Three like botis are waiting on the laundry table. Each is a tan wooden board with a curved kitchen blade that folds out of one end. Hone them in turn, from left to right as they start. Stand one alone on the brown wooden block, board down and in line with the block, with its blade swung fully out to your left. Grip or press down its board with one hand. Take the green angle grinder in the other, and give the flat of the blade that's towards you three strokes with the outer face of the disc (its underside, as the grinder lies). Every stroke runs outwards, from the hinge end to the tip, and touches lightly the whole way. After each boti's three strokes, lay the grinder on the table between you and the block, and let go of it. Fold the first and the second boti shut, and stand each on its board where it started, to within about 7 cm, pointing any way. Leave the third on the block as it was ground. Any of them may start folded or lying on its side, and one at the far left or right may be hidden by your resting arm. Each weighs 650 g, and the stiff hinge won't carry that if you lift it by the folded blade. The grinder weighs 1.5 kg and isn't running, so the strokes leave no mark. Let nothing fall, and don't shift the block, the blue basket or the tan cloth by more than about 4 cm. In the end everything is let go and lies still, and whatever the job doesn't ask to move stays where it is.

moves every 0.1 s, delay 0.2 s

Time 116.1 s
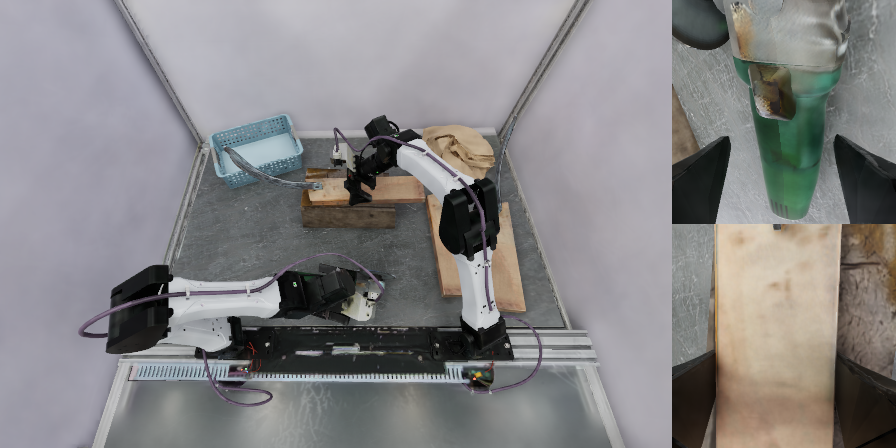C560 R502685385429570501501500600081 L493699316541583537481547414078

R504512500498501496490 L505518501
R504512500498501496490 L503515501
R504512500498501496490 L502512501
R504512500498501496490 L501511502
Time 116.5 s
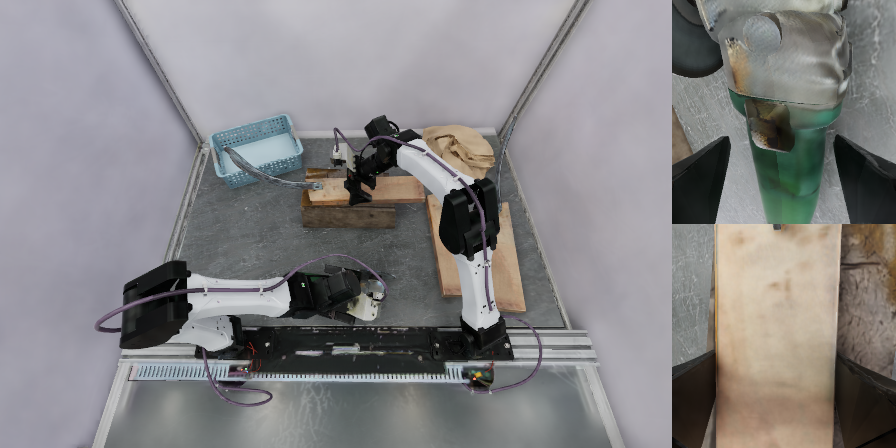C560 R502685385429570501501500600081 L496703317542583537482547414078

R504512500498501496490 L502513502
R504512500498501496490 L502514502
R504512500498501496490 L501513503
R504512500498501496490 L499511502
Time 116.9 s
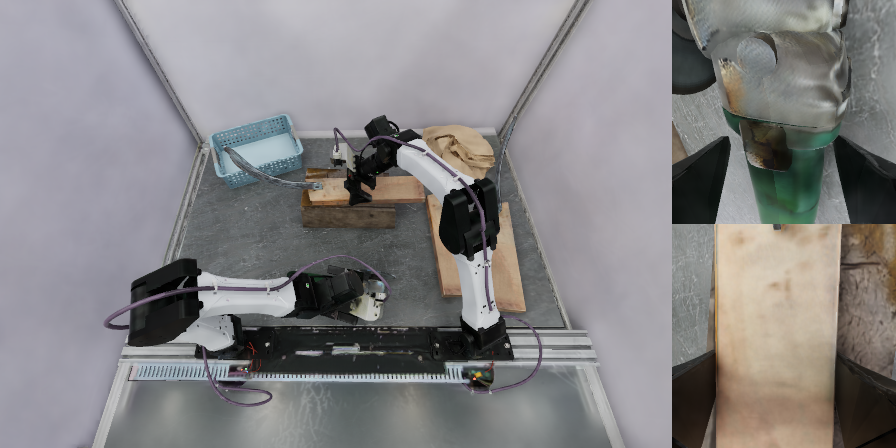C560 R502685385429570501501500600081 L497705317542583536482547414078

R504512500498501496490 L497509501
R504512500498501496490 L495507501
R504512500498501496490 L494506501
R504512500498501496490 L494506501
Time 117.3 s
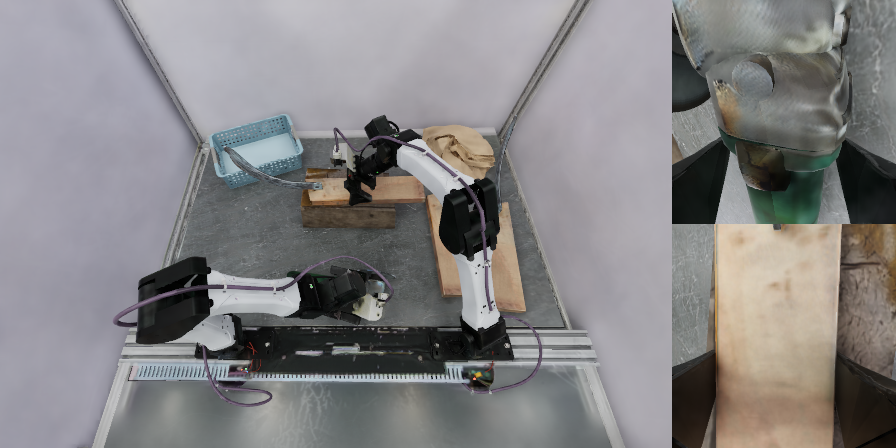C560 R502685385429570501501500600081 L499706317543583536482547414078

R504512500498501496490 L494506501
R504512500498501496490 L494506501
R504512500498501496490 L494505500
R504512500498501496490 L494505500
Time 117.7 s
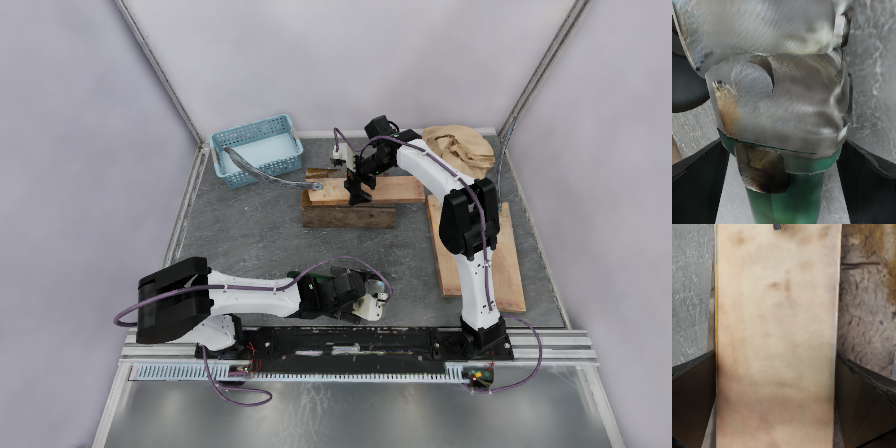C560 R502685385429570501501500600081 L499706318544582537483548414078

R504512500498501496490 L494505500
R504512500498501496490 L494505500
R504512500498501496490 L494505500
R504512500498501496490 L494505500
R504512500498501496490 L494505500
R504512500498501496490 L494505500
R504512500498501496490 L494505500
R504512500498501496490 L494505500
R504512500498501496490 L493506500
R504512500498501496490 L491506501
R504512500498501496490 L491506501500500502460
R504512500498501496490 L491506501500500502460
R504512500498501496490 L491504504501498503460
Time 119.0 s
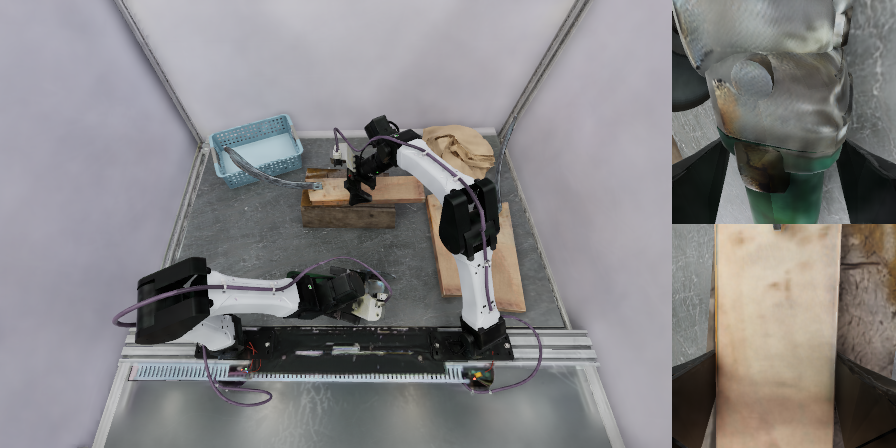C560 R502685385429570501501500600081 L499707317545582535482547413070

R504512500498501496490 L491504504501498503460
R504512500498501496490 L491504504501498503460
R504512500498501496490 L491495504501498503490
R504512500498501496490 L491486504501498503490
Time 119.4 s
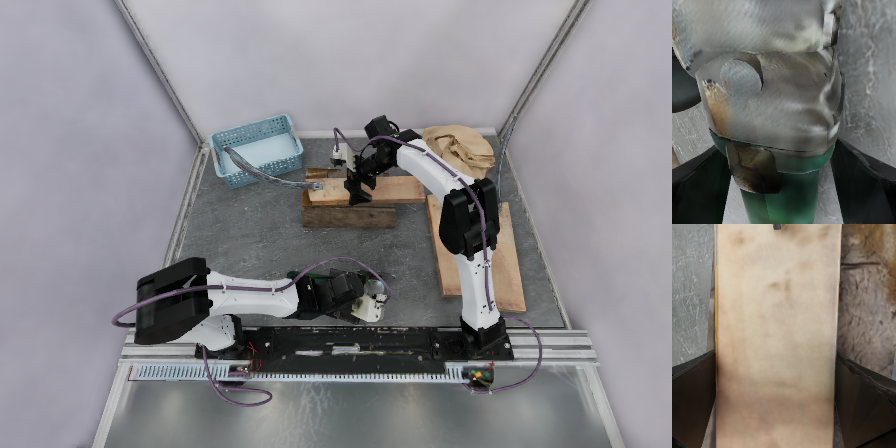C560 R502685385429570501501500600081 L498707317545582535482546413070

R504512500498501496490 L491473504501498503490
R504512500498501496490 L491460504501498503490
R504512500498501496490 L492461504502498502490
R504512500498501496490 L498463506503498499490
R504512500498501496490 L507463510505498495460
R504512500498501496490 L513464512506498493460
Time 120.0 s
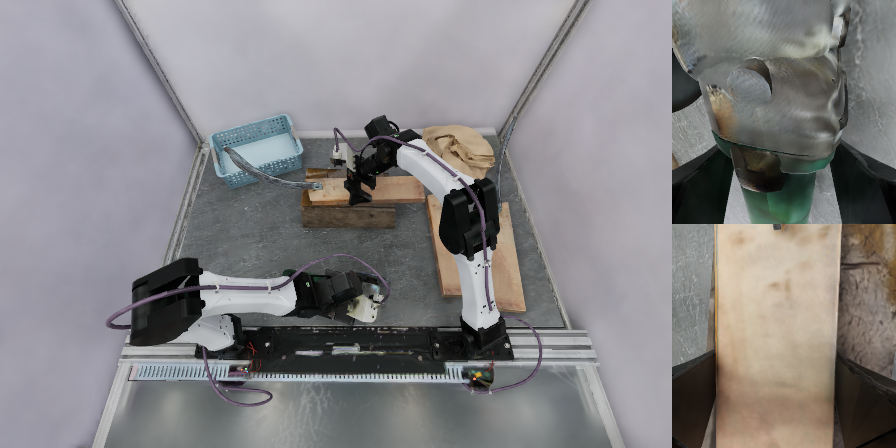C560 R502685385429570501501500600081 L493706315537588531477541412068

R504512500498501496490 L514464513507498492460
R504512500498501496490 L515464513507498491490
R504512500498501496490 L516464513507498490490
R504512500498501496490 L520466514508498489490
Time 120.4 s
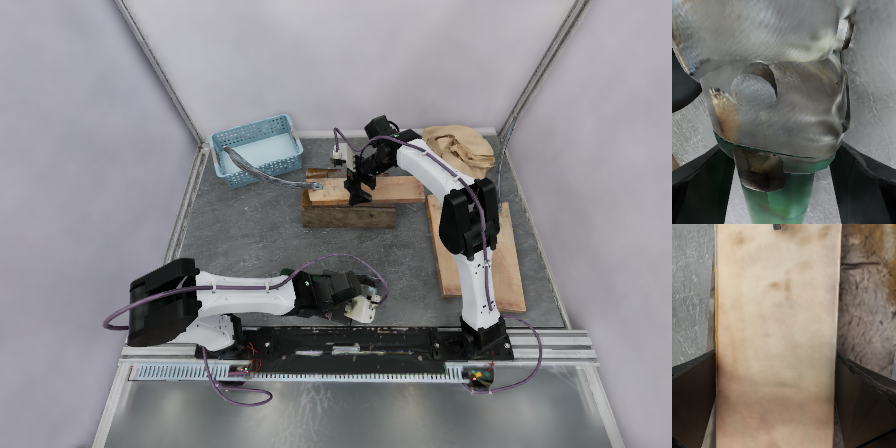C560 R502685385429570501501500600081 L490706314533590530476539411067

R504512500498501496490 L525468515508498487490
R504512500498501496490 L526474514508499488490
R504512500498501496490 L520483511507499491490
R504512500498501496490 L512492508505499494490
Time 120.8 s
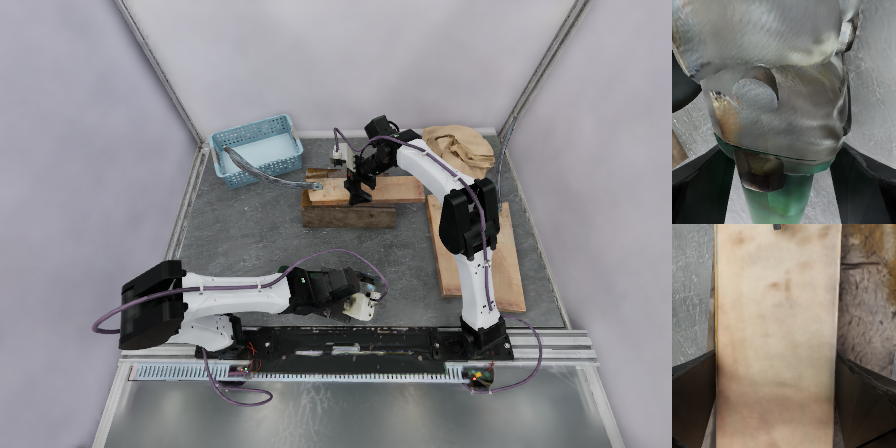C560 R502685385429570501501500600081 L493699316537587532479542412067

R504512500498501496490 L507498504503500496490
R504512500498501496490 L506500502502500497490
R504512500498501496490 L506500501
R504512500498501496490 L504501500
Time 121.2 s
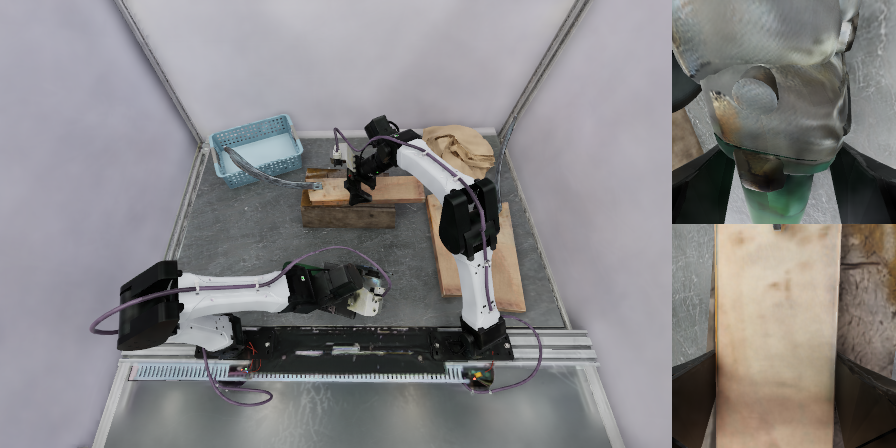C560 R502685385429570501501500600081 L495697318541584536482546413067

R504512500498501496490 L501502500
R504512500498501496490 L499504499
R504512500498501496490 L498504499
R504512500498501496490 L497505498
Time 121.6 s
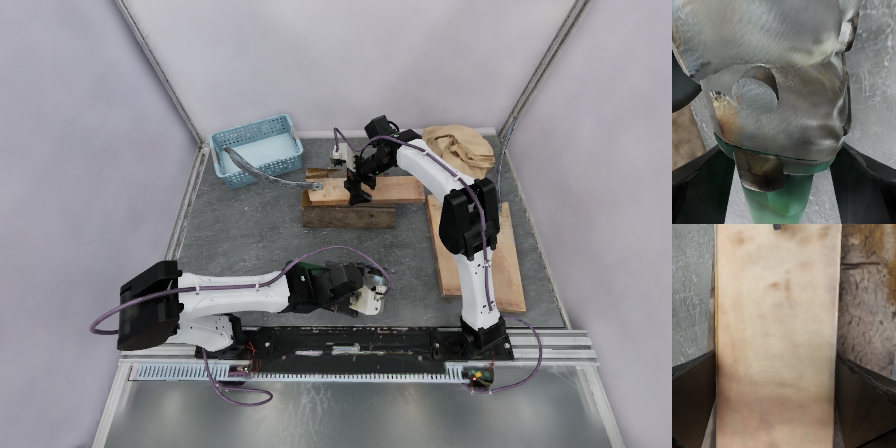C560 R502685385429570501501500600081 L497696318543583537483547414067

R504512500498501496490 L497505498
R504512500498501496490 L497505498
R504512500498501496490 L497504498
R504512500498501496490 L498503499
R504512500498501496490 L499502499
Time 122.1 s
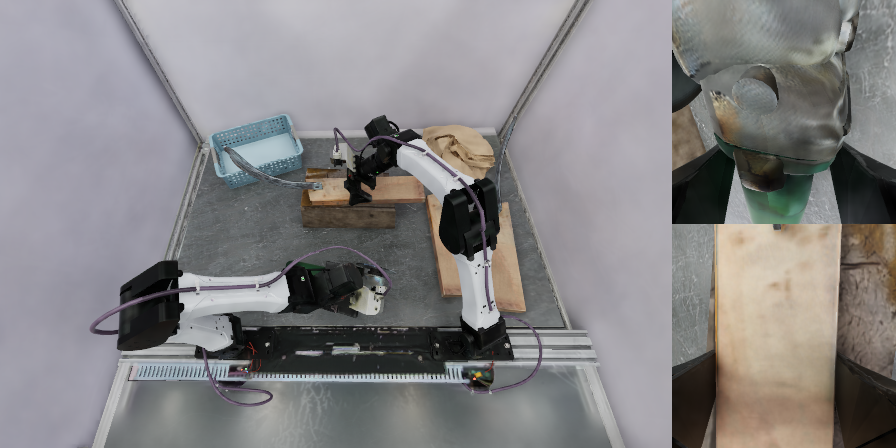C560 R502685385429570501501500600081 L496697318542583537483547414067

R504512500498501496490
R504512500498501496490
R504512500498501496490 L489494507499498501490
R504512500498501496490 L479486515498496502490
R504512500498501496490 L473482519497495502490
R504512500498501496490 L465476523496493503490
R504512500498501496490 L464472521496494503490
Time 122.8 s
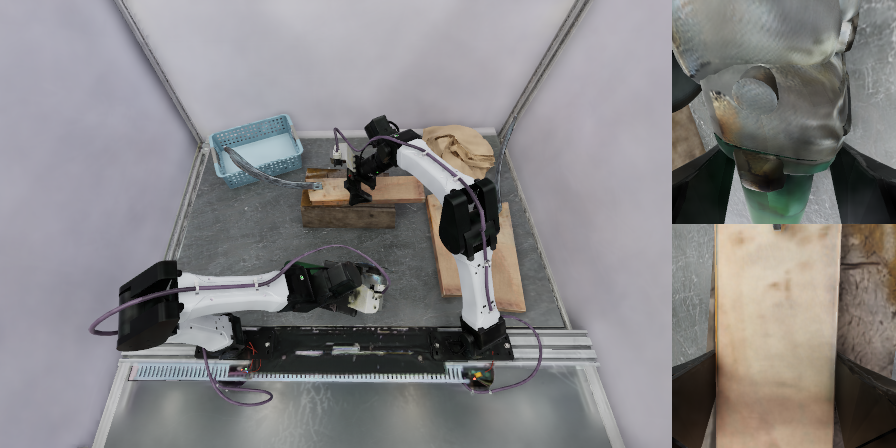C560 R502685385429570501501500600081 L493696321540583538486547413067

R504512500498501496490 L471473516495497502490
R504512500498501496490 L473470515495498501490
R504512500498501496490 L474467516495498500490
R504512500498501496490 L477468515495499500490
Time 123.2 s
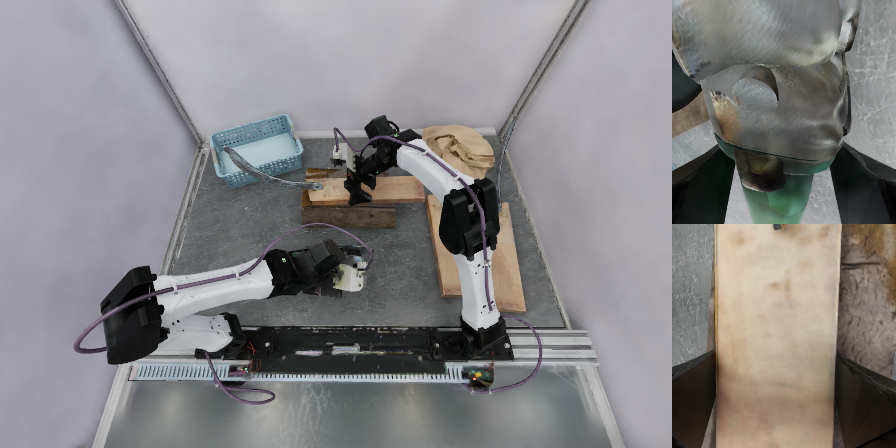C560 R502685385429570501501500600081 L481692329532585541494545411067

R504512500498501496490 L474466516495498500490
R504512500498501496490 L473467515495498499490
R504512500498501496490 L475469511494499499490
R504512500498501496490 L473468511495499498490
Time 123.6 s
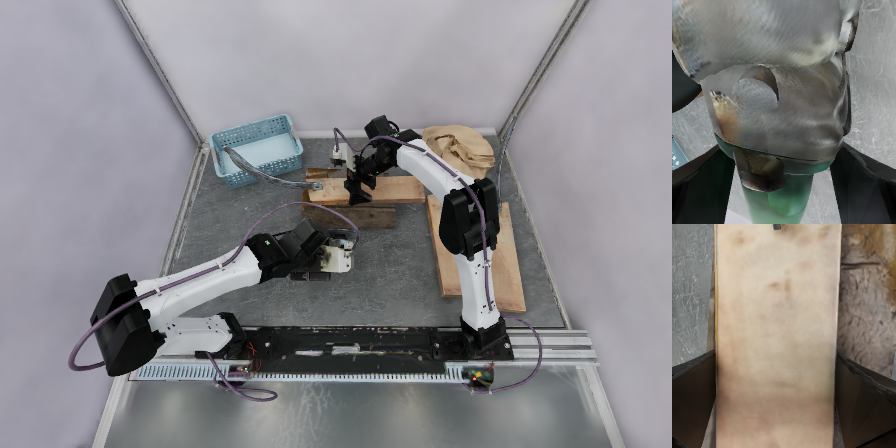C560 R502685385429570501501500600081 L472685337527587542501543410067

R504512500498501496490 L472466510495499498490
R504512500498501496490 L476468508495500497490
R504512500498501496490 L474468510496499497490
R504512500498501496490 L474468511496499496490
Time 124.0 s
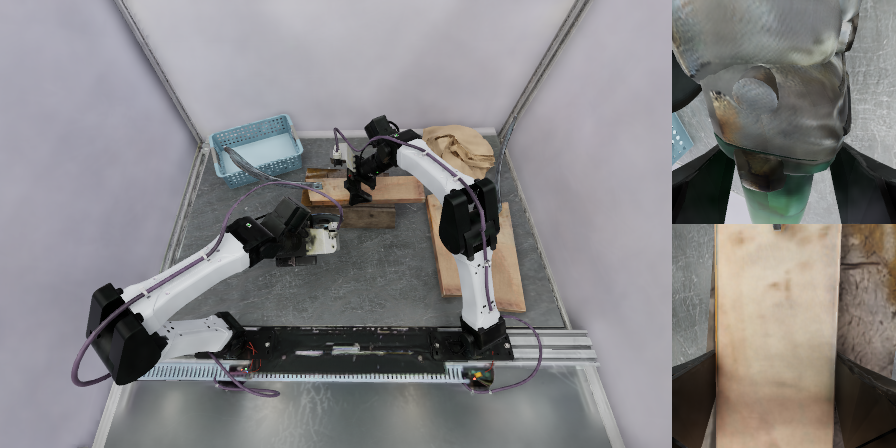C560 R502685385429570501501500600081 L462679343522588542508541409067

R504512500498501496490 L477471509495500495490
R504512500498501496490 L475475514495499497490
R504512500498501496490 L478482517494500497490
R504512500498501496490 L482488518492501498490
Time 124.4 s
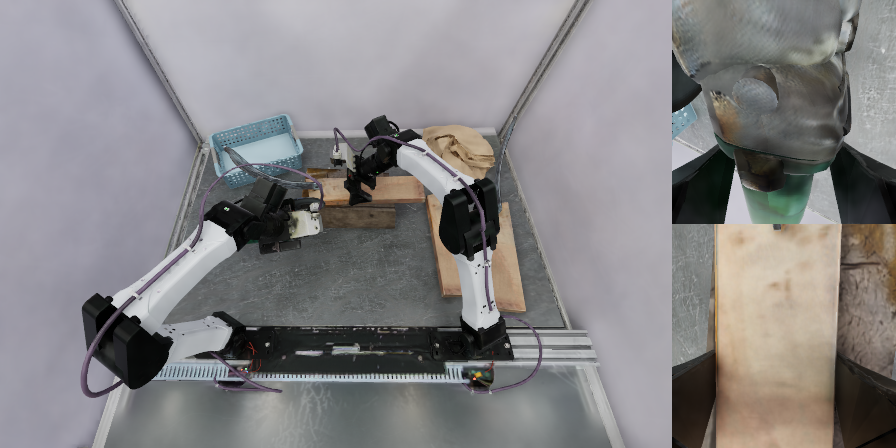C560 R502685385429570501501500600081 L451673349518588544516541410067

R504512500498501496490 L492494513492502497490
R504512500498501496490 L498498511492503497490
R504512500498501496490 L502499508493504496490
R504512500498501496490 L501499509493503496490
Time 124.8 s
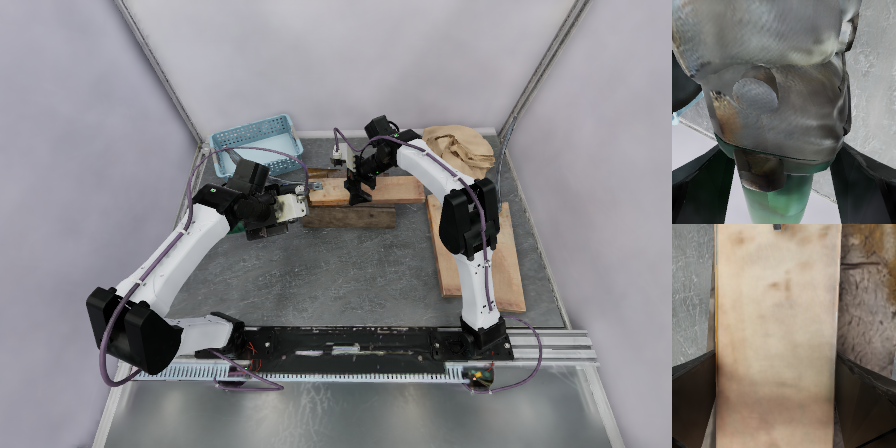C560 R502685385429570501501500600081 L444672355513590542519539410067

R504512500498501496490 L499498510494502496490
R504512500498501496490 L499497508495502496490
R504512500498501496490 L501495507496502495490
R504512500498501496490 L502495506496502495490
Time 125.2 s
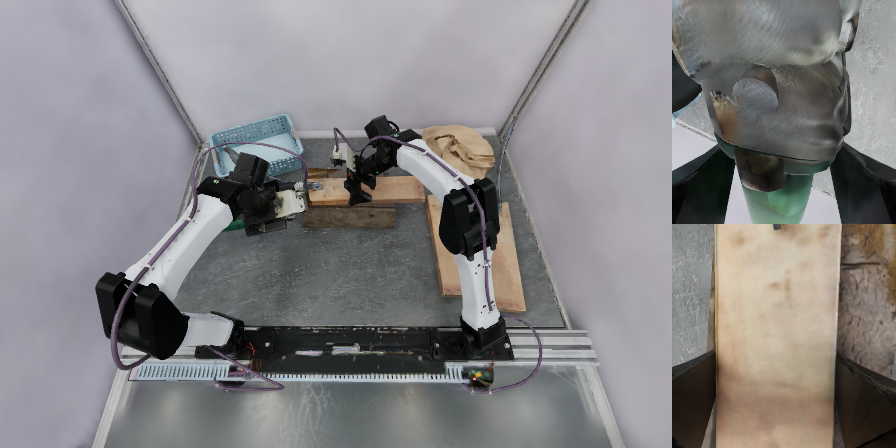C560 R502685385429570501501500600081 L442674358511592538519536409067

R504512500498501496490 L503495506496502495490
R504512500498501496490 L503495507496502495490
R504512500498501496490 L503495505496502495490
R504512500498501496490 L505494502496502495490
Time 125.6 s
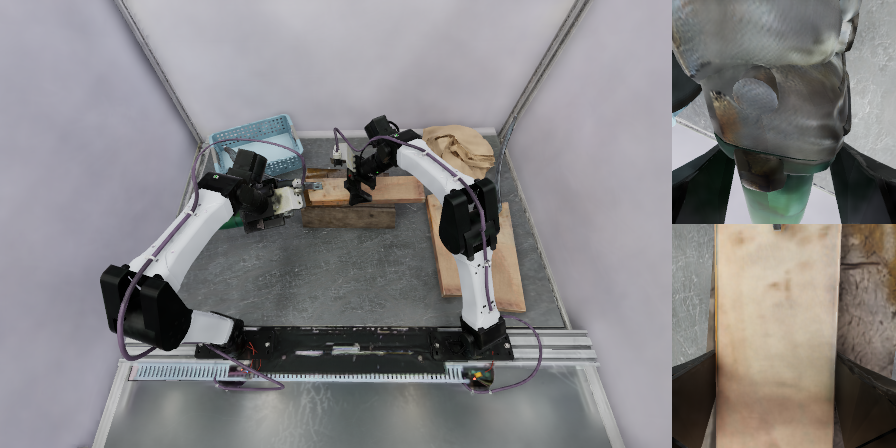C560 R502685385429570501501500600081 L441675361509592537520535408067

R504512500498501496490 L506493500497502495490
R504512500498501496490 L507493499497503494490
R504512500498501496490 L507492499497503494490
R504512500498501496490 L507492499497503494490
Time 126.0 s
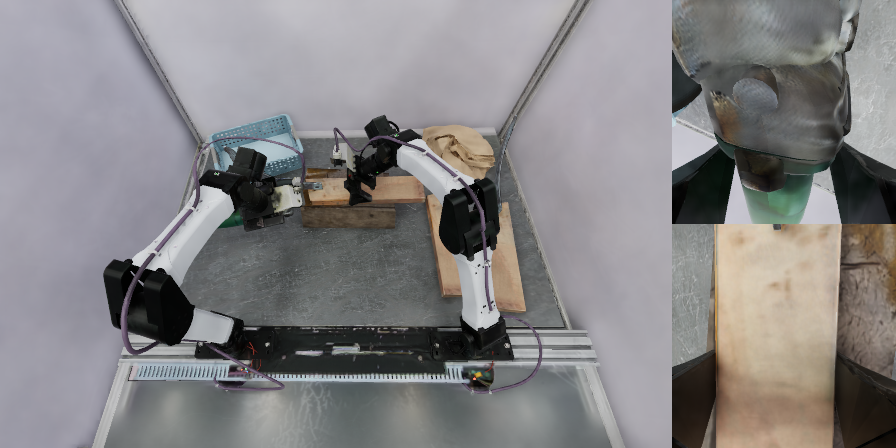C560 R502685385429570501501500600081 L440675361509593537520534408067

R504512500498501496490 L506493499497502495490
R504512500498501496490 L506497497497502496490
R504512500498501496490 L504502494496502497490
R504512500498501496490 L502505493496501498490
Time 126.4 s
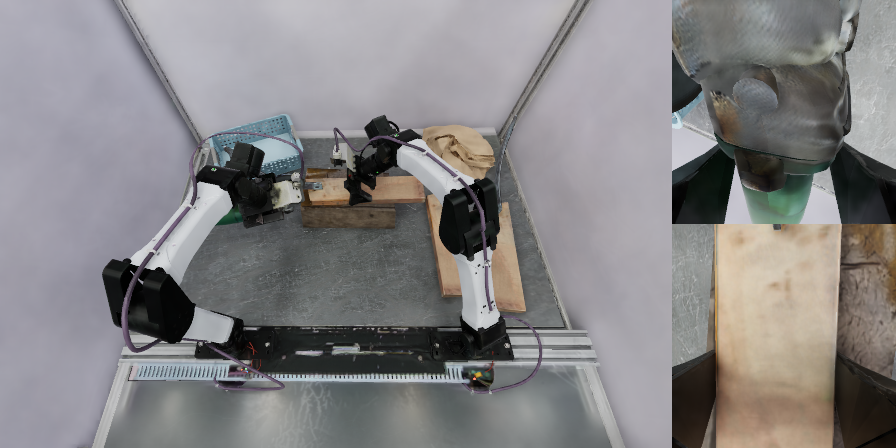C560 R502685385429570501501500600081 L441672363513592537520534408067

R504512500498501496490 L501505494497500499490
R504512500498501496490 L500503497
R504512500498501496490
R504512500498501496490
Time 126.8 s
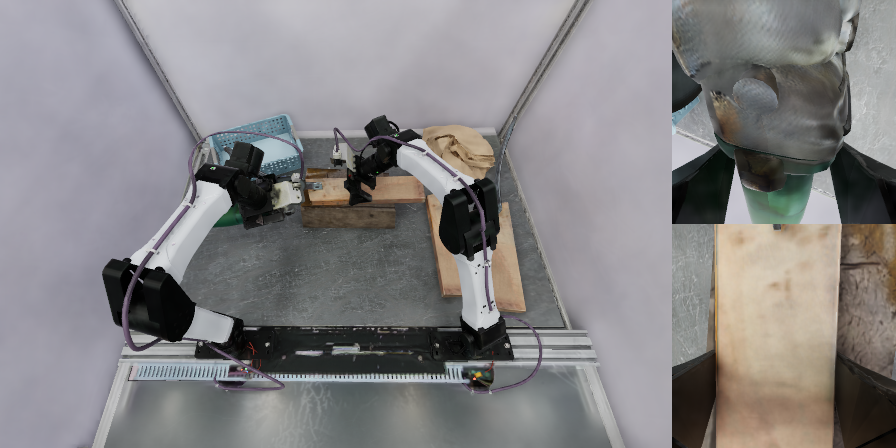C560 R502685385429570501501500600081 L442673361514593533519530407067

R504512500498501496490
R504512500498501496490 L501501508
R504512500498501496490 L501502515
R504512500498501496490 L500499522503499499490
R504512500498501496490 L499494529506498499490
R504512500498501496490 L496487526509498500490
R504512500498501496490 L494482523510499501490
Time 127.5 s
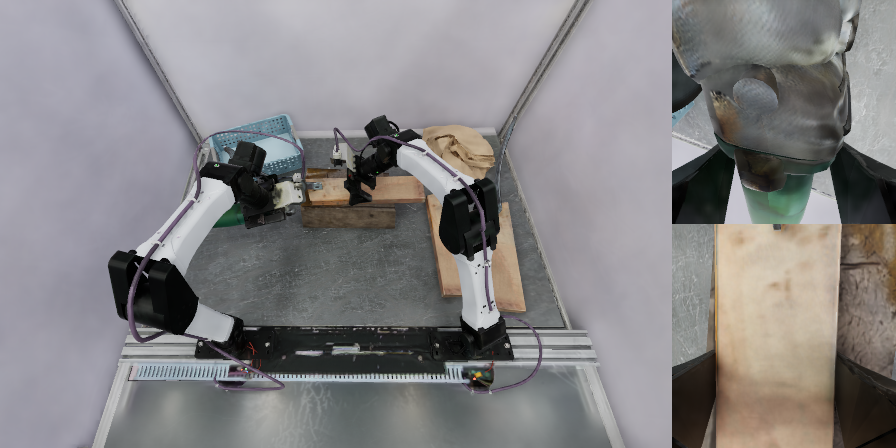C560 R502685385429570501501500600081 L441676364514594531521528406067

R504512500498501496490 L485480515508500503490
R504512500498501496490 L476479511507501506490
R504512500498501496490 L466475510507501508490
R504512500498501496490 L459471508506500509490
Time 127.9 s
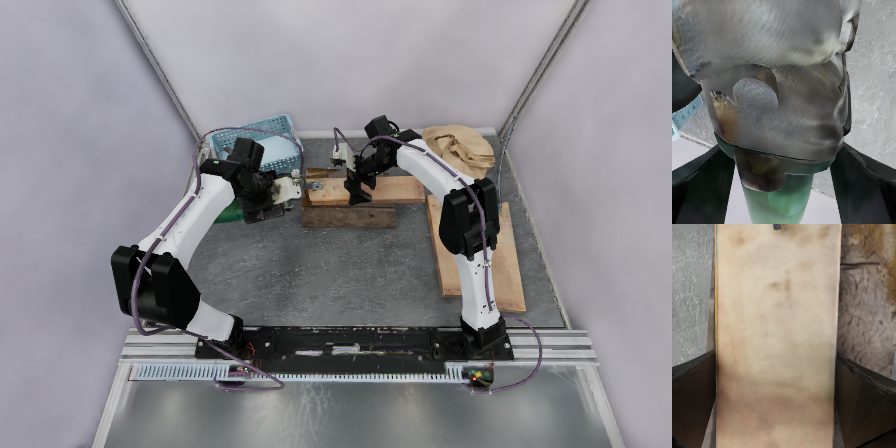C560 R502685385429570501502500600081 L439674366513593533518530406067

R504512499498500496490 L456465506507500511490
R505512499498500496490 L455459505507500512490
R505512499499500496490 L457453504507501513490
R505512498499500496490 L459448503507501513490
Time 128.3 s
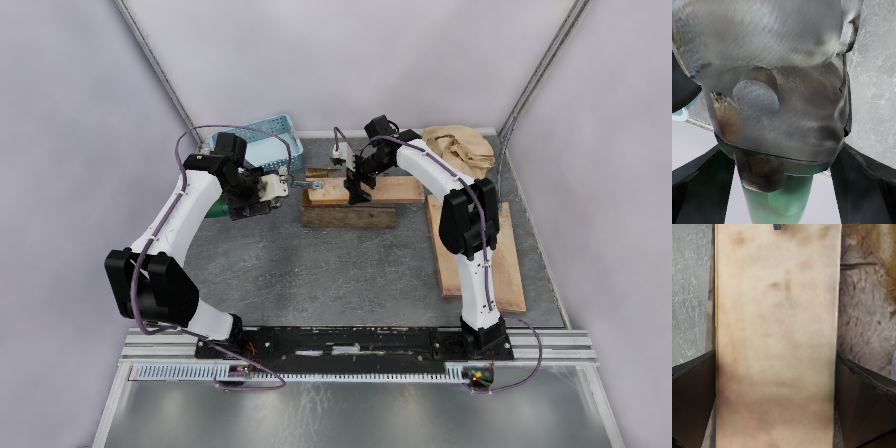C560 R502685386428570502502500600081 L429670367509594533516531406067

R505512498499500496490 L461444502508501512490
R505512498499499495490 L462443502508502511490
R506512497499499495490 L467444502508503509490
R506512497499499495490 L471444503509503506490
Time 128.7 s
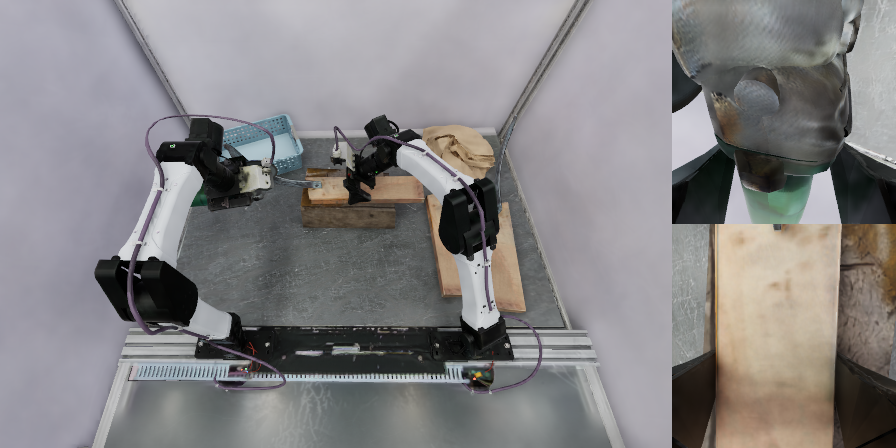C560 R501685386428570502503500600081 L419657368503593537513536408067

R506511496498499496490 L476445504508504505490
R506511496498499496490 L480447504507504503490
R506511496498499495490 L484448508509505503490
R506512496498499495490 L487448510511505503490
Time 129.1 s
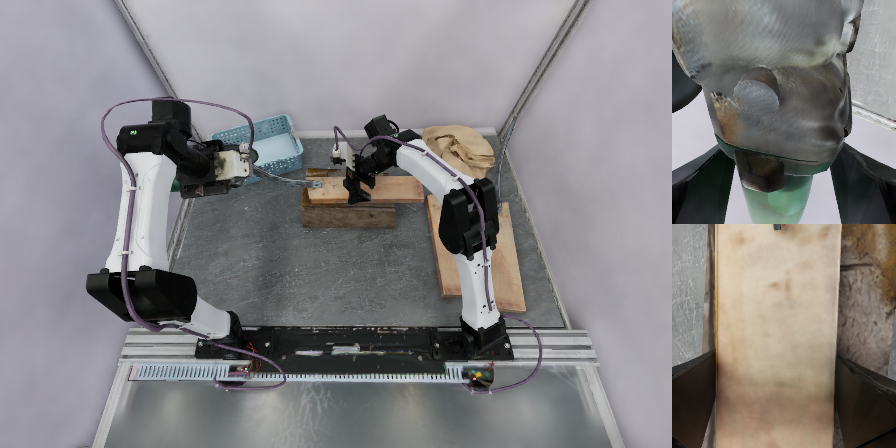C560 R501685386428569502503500600081 L410639368500590543510543410067

R506512496498499495490 L494464499508504502490
R506511496498499495490 L498478487505503502490
R506511496498499495490 L504505484503500501490
R506511495498498495490 L507522481502498501490
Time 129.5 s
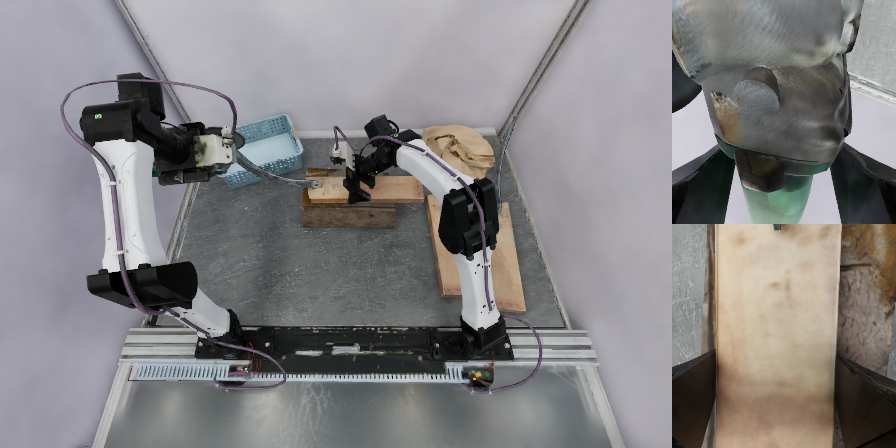C560 R501685386428569503503500600081 L407630367500588547508547412067

R506511495498499495490 L507519484504498501490
R506511495498499495490 L508518493506496501490
R506512495498499495490 L510516506508495502490
R506512495498499495490 L512521511508495502490
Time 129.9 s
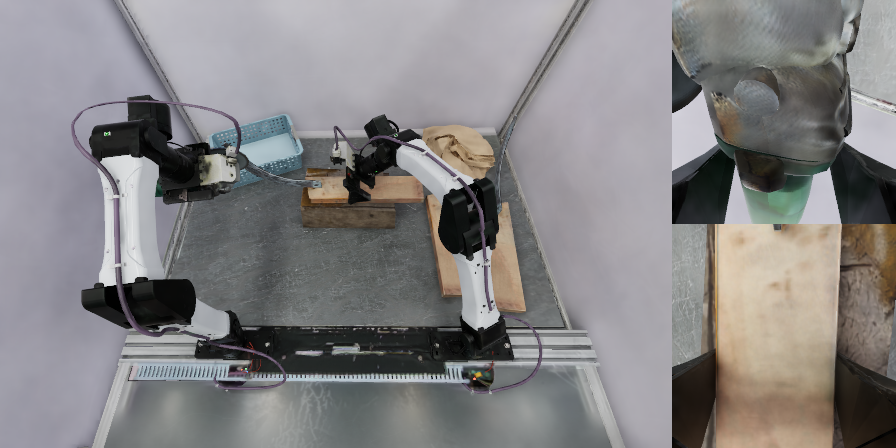C560 R501685386428569502503500600081 L409642358500592538510538408067

R506511495498499495490 L517528510505495501490
R506511495498499495490 L519530509504494499490
R506511495498499495490 L519527508505494500490
R506511495498499495490 L522525507506494497490
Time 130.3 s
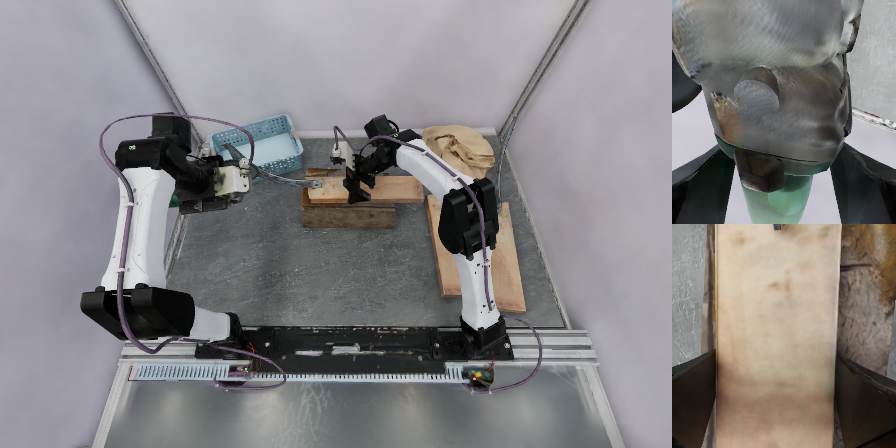C560 R501685386428569502503500600081 L414652358501594535512535407067

R506511495498499495490 L524523506507494496490
R506511495498499496490 L525522505507494495490
R506511495498499496490 L530521505506495493490
R506511495498499495490 L533519506505495492490
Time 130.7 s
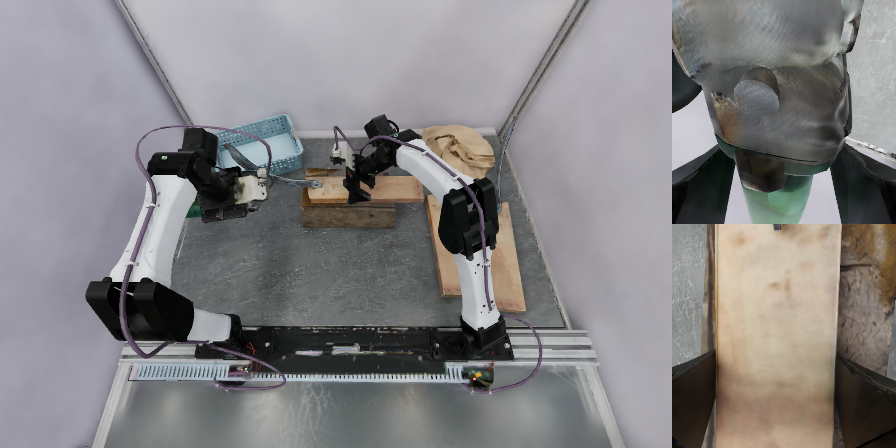C560 R501685386428569502503500600081 L422663359504594533515532407067

R506512495498499495490 L534516506504495492490
R506512495498499495490 L527511506505496493490
R506511495498499495490 L524510506503497494490
R506512495498499495490 L520510505502498496490
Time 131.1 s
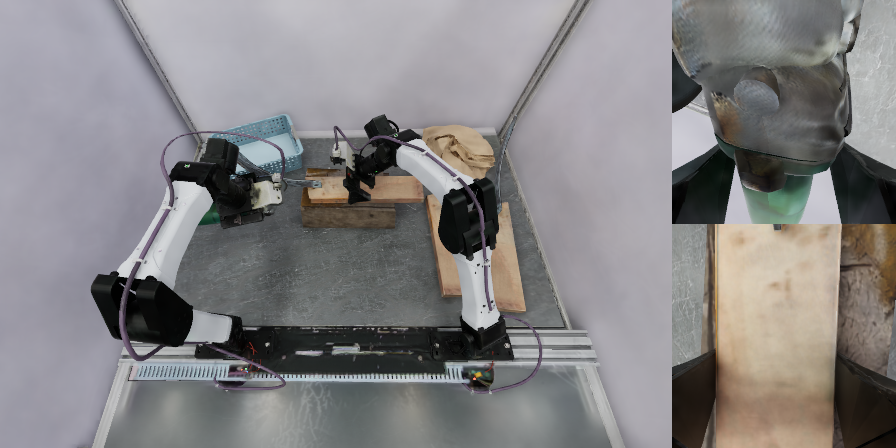C560 R501685386428569502503500600081 L432669359510593534519532407067

R506511495498499495490 L519510504501499497490
R506511495498499495490 L518511504
R506512495498499495490 L516513504499500498490
R506511495498499495490 L513514503
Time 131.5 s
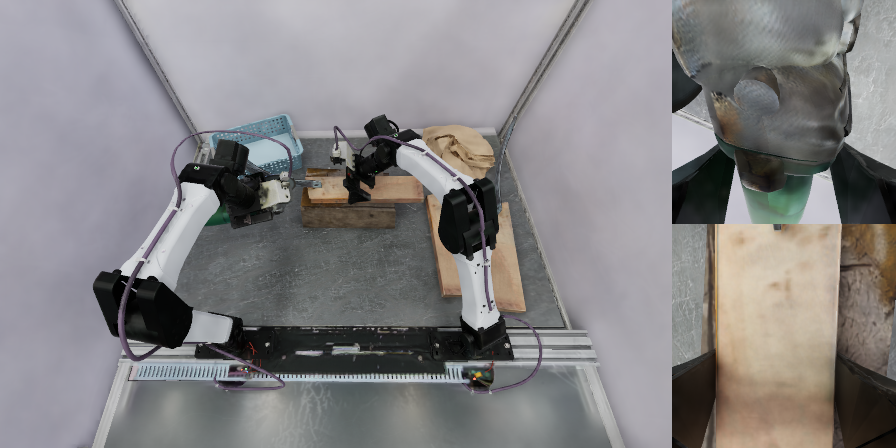C560 R501685386428569502503500600081 L437669360512593536520533408067

R506511495498499495490 L513513503499500498490
R506511495498499495490 L513512503
R506511495498499496490 L514511502499500498490
R506511495498499496490 L512511502
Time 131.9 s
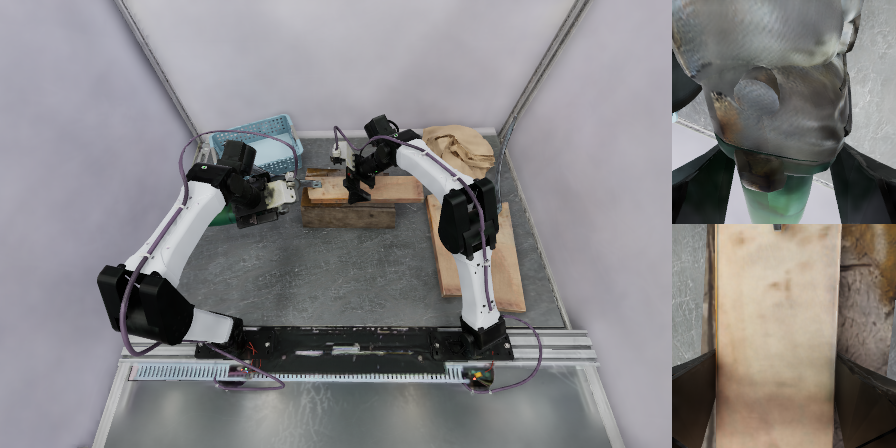C560 R501685386428569502503500600081 L439670361513593535520532407067

R506511495498499495490 L509511501
R506512495498499495490 L507509501
R506512495498499495490 L505507501
R506511495498499495490 L505506501
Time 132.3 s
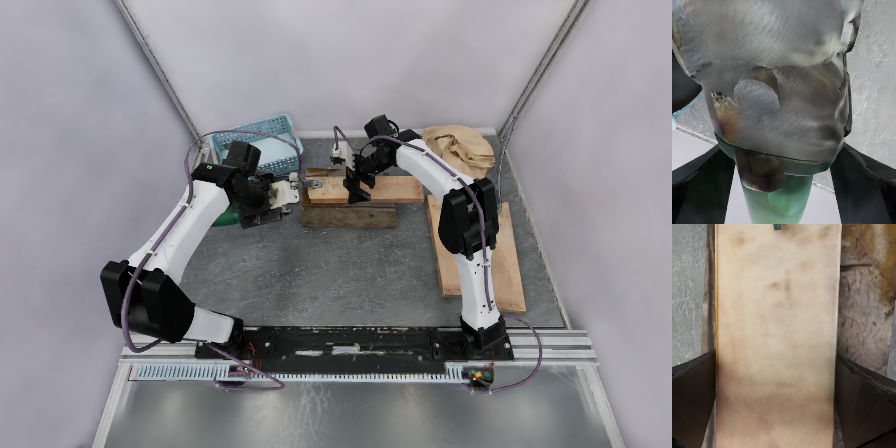C560 R501685386428569502503500600081 L440672361514593533520531407067

R506511495498499495490 L505506500
R506511495498499495490 L505507500
R506511495498499495490 L503506499
R506512495498499495490 L501504499
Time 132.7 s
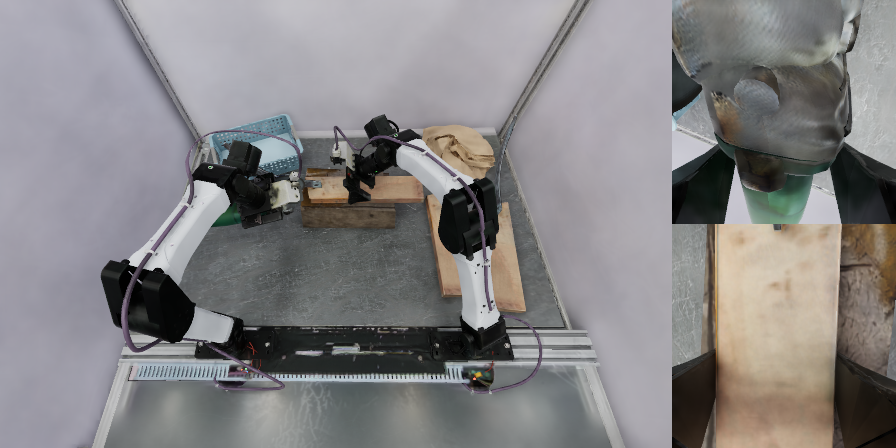C560 R501685386428569502503500600081 L441672361514593534520531407067

R506511495498499495490
R506511495498499495490
R506511495498499495490
R506511495498499496490
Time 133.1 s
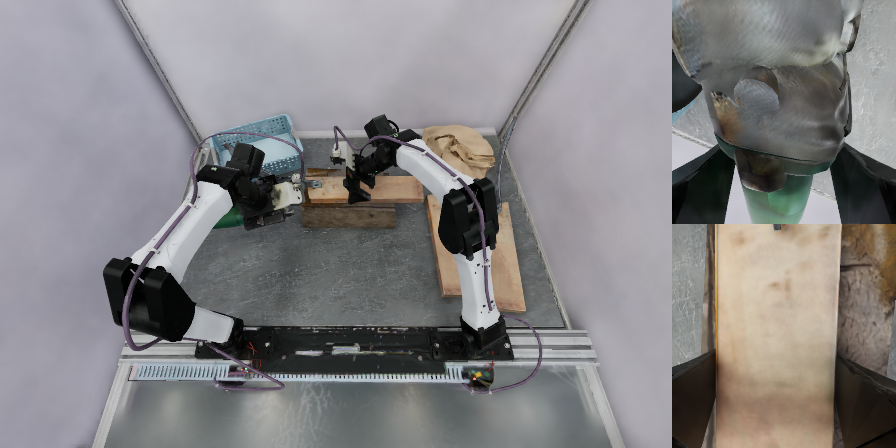C560 R501685386428569502503500600081 L442673361514593533520530407067

R506511495498499496490
R506511495498499495490
R506512495498499495490 L498499510
R506512495498499495490 L498498521
R506512495498499495490 L497496528502499500490
R506512495498499495490 L497488534507498500490
R506511495498499495490 L493479529510498500490
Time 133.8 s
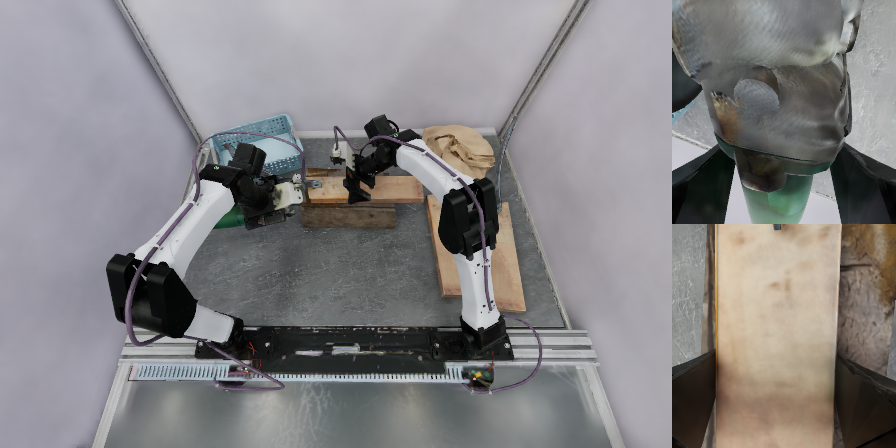C560 R501685386428569502503500600081 L442677364513595530521527406067

R506511495498499495490 L490474523511499501490
R506512495498499495490 L480473515508500504490
R506511495498499495490 L471473510506501506490
R506511495498499495490 L461468509506501508490
